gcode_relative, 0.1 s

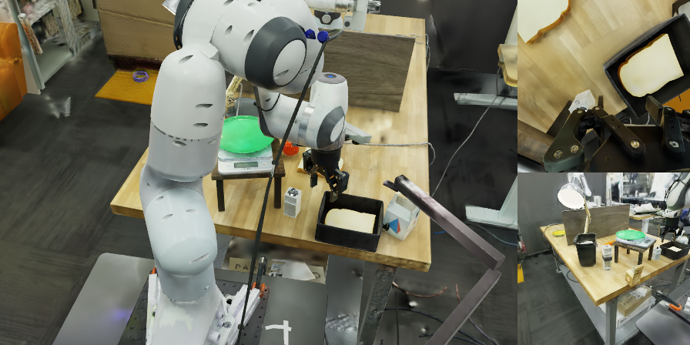R 403 -249 115, 0 -5 -100, -64 -77 4, 70. Camera -565 -254 1017, 74 14 -66, 19 -98 0

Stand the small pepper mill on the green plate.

G91 G1 X-0.1 Y2.1 Z0.4 A1.7 B0.5 C-3.4 S69.7
